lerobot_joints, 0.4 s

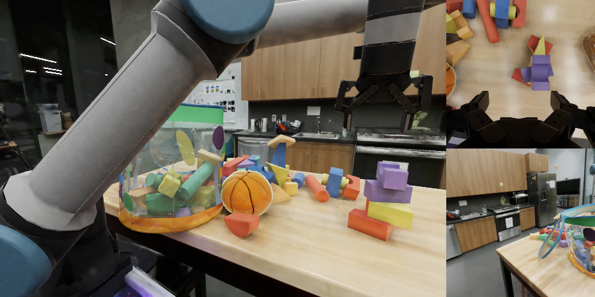R joints -53 -133 -36 87 -100 127, 544 288 235, 0 21 -98, 100 1 0, 85. Camera 455 -234 284, -42 89 -19, 90 43 -2
{"j1.pos": -53.4, "j2.pos": -133.1, "j3.pos": -36.4, "j4.pos": 87.0, "j5.pos": -99.6, "j6.pos": 126.9, "grip.pos": 100}

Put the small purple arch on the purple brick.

{"j1.pos": -53.4, "j2.pos": -132.8, "j3.pos": -36.5, "j4.pos": 86.7, "j5.pos": -99.6, "j6.pos": 127.1, "grip.pos": 100}
